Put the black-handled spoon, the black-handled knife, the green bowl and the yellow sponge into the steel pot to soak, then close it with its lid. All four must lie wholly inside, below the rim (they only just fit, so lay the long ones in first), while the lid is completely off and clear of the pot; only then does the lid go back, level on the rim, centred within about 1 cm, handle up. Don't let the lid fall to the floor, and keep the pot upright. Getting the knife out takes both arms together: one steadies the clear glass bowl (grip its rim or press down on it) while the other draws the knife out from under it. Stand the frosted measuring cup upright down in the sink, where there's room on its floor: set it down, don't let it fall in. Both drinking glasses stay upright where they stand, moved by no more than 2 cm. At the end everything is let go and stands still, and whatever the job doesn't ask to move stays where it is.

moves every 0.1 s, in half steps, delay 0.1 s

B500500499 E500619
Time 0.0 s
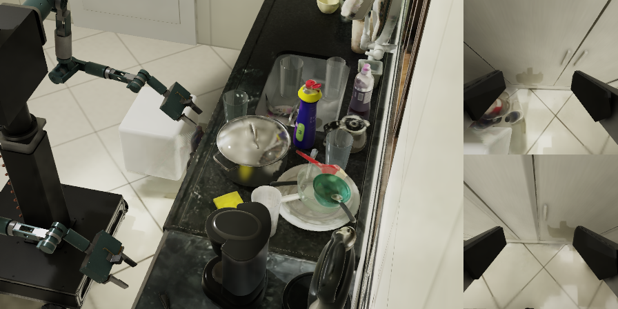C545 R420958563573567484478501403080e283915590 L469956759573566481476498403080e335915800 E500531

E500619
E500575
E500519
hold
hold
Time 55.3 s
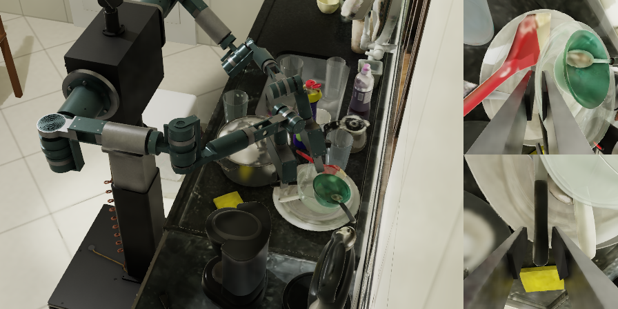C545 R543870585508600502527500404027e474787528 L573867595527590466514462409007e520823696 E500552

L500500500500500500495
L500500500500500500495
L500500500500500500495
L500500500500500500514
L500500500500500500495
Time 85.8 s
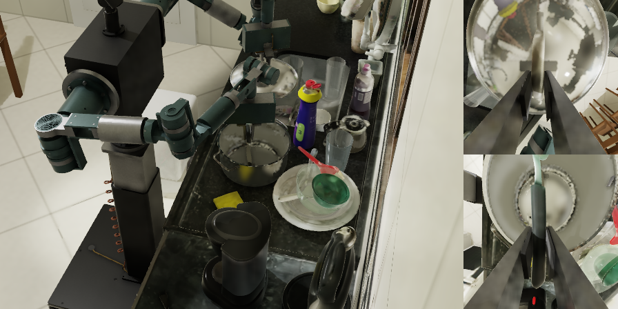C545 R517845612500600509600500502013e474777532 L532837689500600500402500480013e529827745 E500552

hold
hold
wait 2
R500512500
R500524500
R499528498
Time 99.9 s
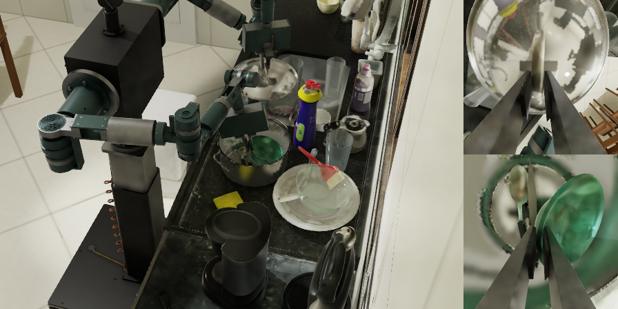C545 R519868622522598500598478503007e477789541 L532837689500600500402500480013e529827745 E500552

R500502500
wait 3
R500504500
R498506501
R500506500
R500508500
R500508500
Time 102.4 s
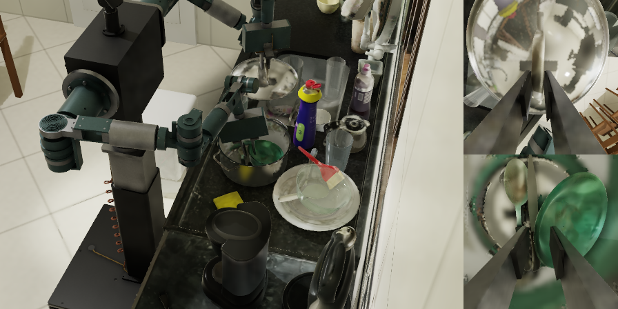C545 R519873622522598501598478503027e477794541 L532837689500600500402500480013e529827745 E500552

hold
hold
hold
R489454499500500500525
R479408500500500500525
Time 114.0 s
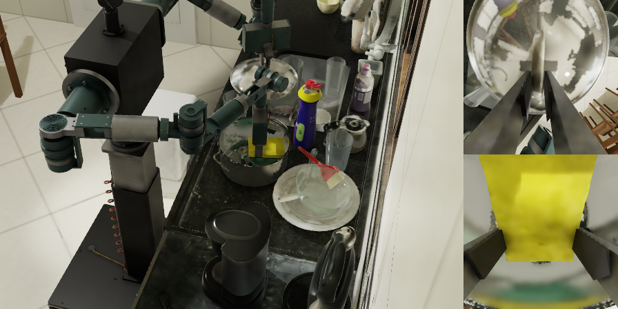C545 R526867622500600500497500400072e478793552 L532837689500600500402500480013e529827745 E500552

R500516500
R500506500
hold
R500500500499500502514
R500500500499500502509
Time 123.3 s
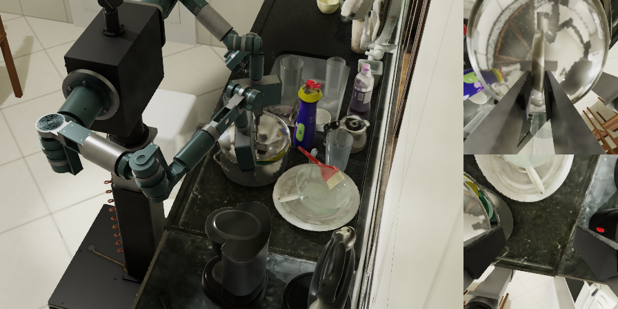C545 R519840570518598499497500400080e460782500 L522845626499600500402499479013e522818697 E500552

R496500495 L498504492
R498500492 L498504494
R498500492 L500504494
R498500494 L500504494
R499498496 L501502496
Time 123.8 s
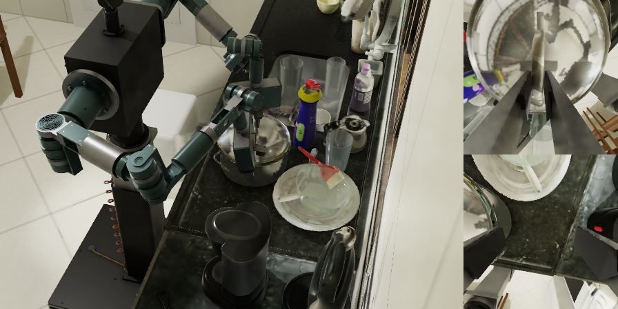C545 R518840569518598499497500400080e459782499 L522846624499600500402500479013e521818696 E500552

hold
hold
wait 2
L501504498
L501506498
L501506498
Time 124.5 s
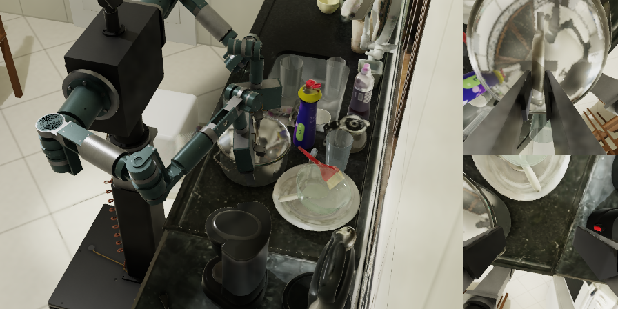C545 R518840568518598499497500400080e459782499 L522846623499600500402499479013e521818695 E500552

L501506498
L500508500
L500506500
L500506500
L500508500
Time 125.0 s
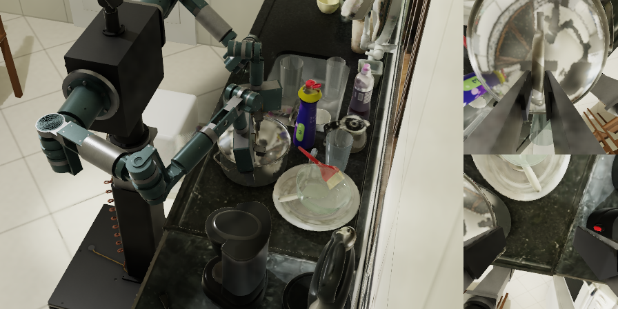C545 R518840568518598499497500400080e459782499 L522847623500600500402500479013e521819696 E500552

L500506500
L500506500
L500508500
L500500500
L500500500
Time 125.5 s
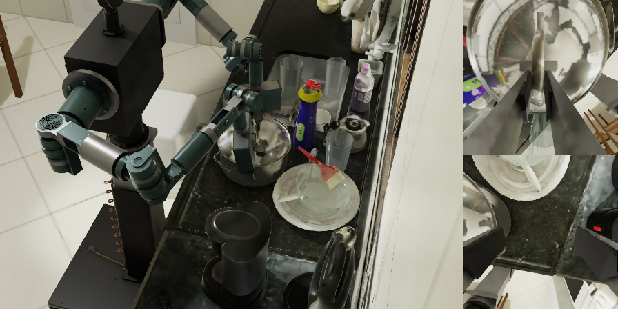C545 R518840568518598499497500400080e459782499 L522848623501600499402500479013e521819696 E500552

L500502500
L498498501
L498496501
hold
L500500500500500500533
L500502500500500500533
L500500500500500500518
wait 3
L500458500
L500416500
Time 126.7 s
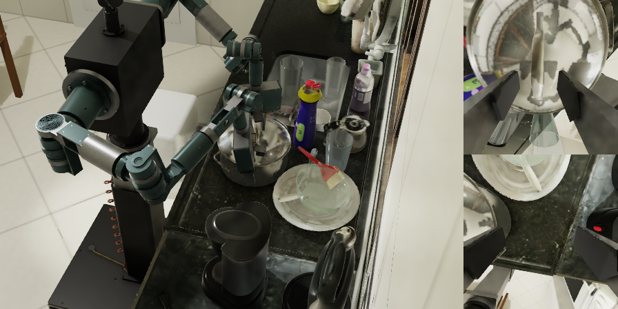C545 R518840568518598499497500400080e459782499 L522847623500600499402500479045e521817695 E500552

L501400498
L501400498
L501442498
L499484498
hold
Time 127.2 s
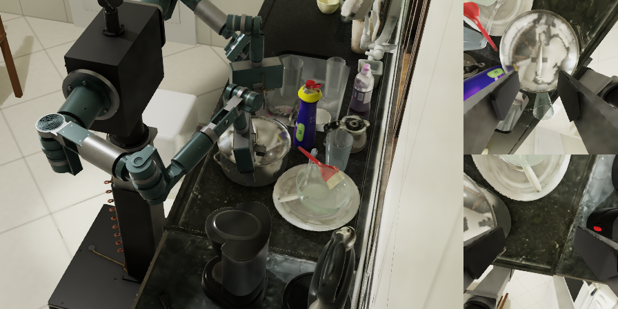C545 R518840568518598499497500400080e459782499 L522826622501600498402500480045e521805691 E500552

hold
hold
hold
hold
hold
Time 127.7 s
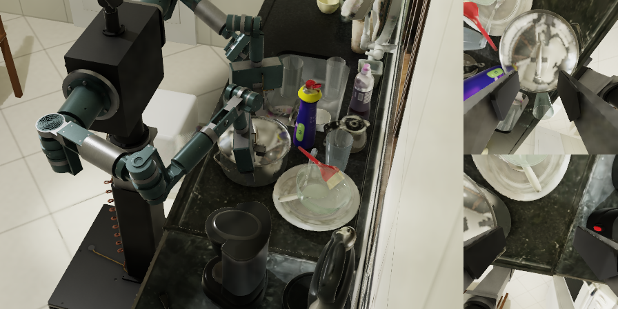C545 R518840568518598499497500400080e459782499 L522826622501600499402500480045e521805691 E500552

hold
hold
hold
hold
hold
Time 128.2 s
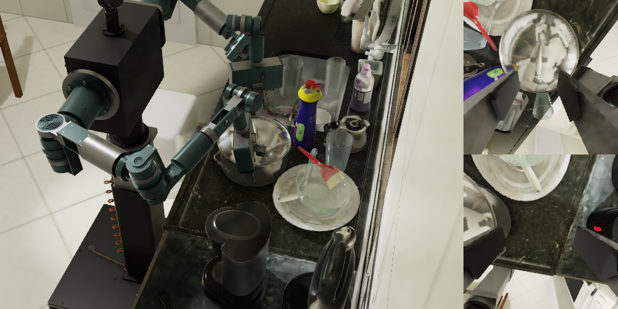C545 R518840568518598499497500400080e459782499 L522826622501600499402500480045e521805691 E500552

hold
hold
hold
hold
hold
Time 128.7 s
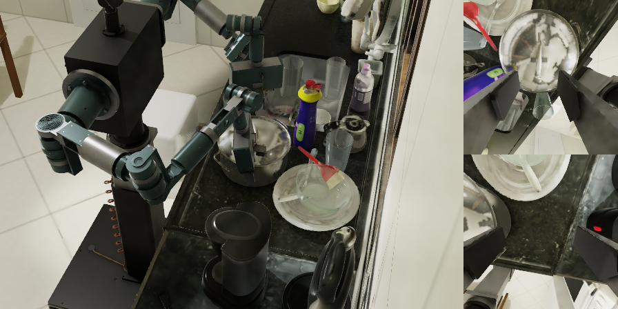C545 R518840568518598499497500400080e459782499 L522826622501600499402500480045e521805691 E500552

done
